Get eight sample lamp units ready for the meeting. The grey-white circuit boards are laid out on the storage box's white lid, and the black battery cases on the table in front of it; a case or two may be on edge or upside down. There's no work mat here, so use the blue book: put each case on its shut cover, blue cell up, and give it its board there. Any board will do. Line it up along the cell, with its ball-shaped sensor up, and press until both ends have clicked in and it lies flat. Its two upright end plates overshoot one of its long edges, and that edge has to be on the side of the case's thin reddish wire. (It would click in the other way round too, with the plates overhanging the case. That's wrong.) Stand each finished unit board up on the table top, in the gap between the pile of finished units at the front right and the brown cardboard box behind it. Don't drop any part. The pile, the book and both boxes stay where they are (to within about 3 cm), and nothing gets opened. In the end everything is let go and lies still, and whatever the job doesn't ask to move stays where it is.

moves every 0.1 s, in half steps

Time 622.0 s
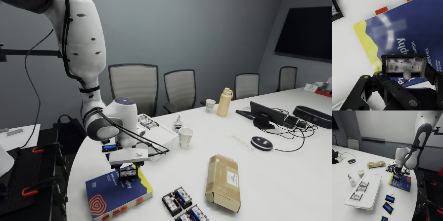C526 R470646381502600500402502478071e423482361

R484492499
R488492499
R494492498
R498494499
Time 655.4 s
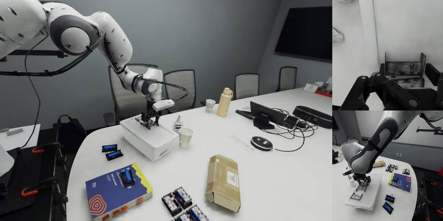C526 R489634465500600500428500431076e426505387

R500498500500502500460
R499476494499504502460
R498454492499506502460
R493444468499520502460
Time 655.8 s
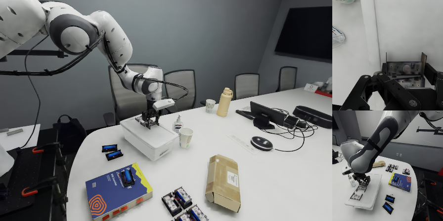C526 R490633465501600501427501432070e426503387

R484440443499534502490
R472450420499546504490
R466462409499552504490
R462474406502556504490
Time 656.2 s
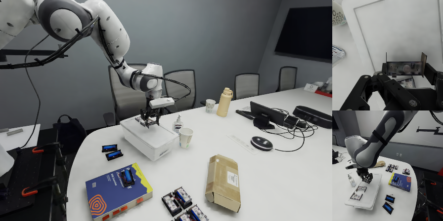C526 R490627456502600499414501449070e424495383

R461480408502556504490
R460484410502556504490
R461484412502556504490
R461482415502556504490
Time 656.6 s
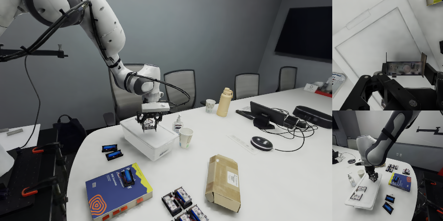C526 R487627443501600499403501474070e421488379

R461482415503556502490
R463482416503556502490
R463482416503556502490
R463482419502556501490
